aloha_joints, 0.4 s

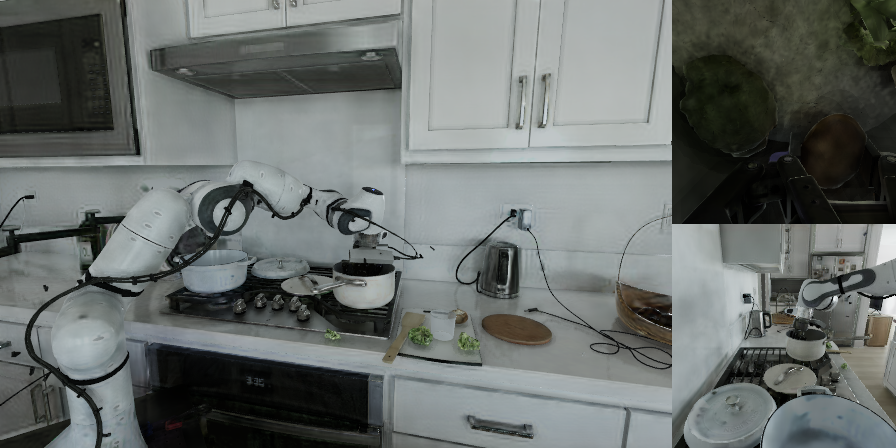R joints -3 35 8 -76 12 115 -63, 741 100 74, 6 27 -96, -88 48 7, 39. Camera 52 -815 476, 54 83 -16, 84 -55 -1
[-0.045, 0.619, 0.134, -1.330, 0.209, 2.016, -1.100, 0.45]

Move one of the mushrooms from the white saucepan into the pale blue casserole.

[-0.048, 0.606, 0.134, -1.300, 0.207, 1.973, -1.094, 0.45]
